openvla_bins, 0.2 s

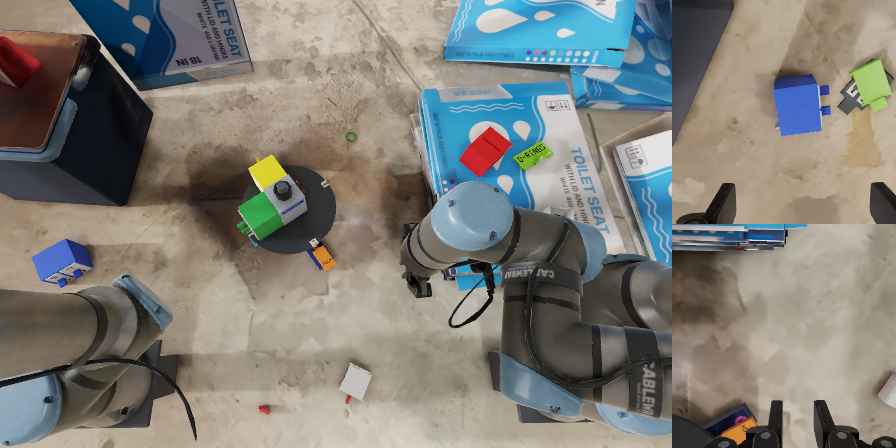R 140 88 663, -3 33 94, 10 94 -33, 23. L -703 -21 659, -22 43 87, 46 84 -30, 87. Camera 945, 1 -33 -94

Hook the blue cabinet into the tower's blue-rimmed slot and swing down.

128 128 128 128 128 128 66 118 138 124 128 122 115 254
